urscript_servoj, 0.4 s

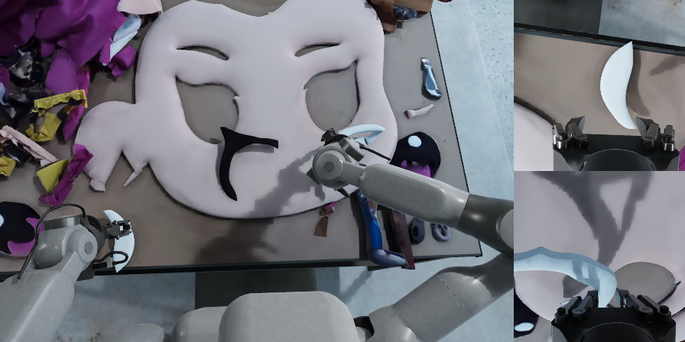R joints 66 41 -101 118 -13 -26 -71, 530 -255 82, 53 -27 -80, 65 74 19, 27. L joints 44 65 -7 -139 23 -36 14, 284 351 121, 26 4 -96, -14 99 0, 75. Camera 120 -5 1076, 30 -1 -95, -3 -100 0
servoj([1.1599, 0.7162, -1.7587, 2.0553, -0.2210, -0.4452, -1.2445]) # right
rq_move(178) # right
servoj([0.7649, 1.1269, -0.1197, -2.4186, 0.3931, -0.6269, 0.2429]) # left
rq_move(40) # left

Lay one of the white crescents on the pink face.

servoj([1.0877, 0.7781, -1.7994, 2.0291, -0.2262, -0.5089, -1.1727]) # right
rq_move(117) # right
rq_move(38) # left
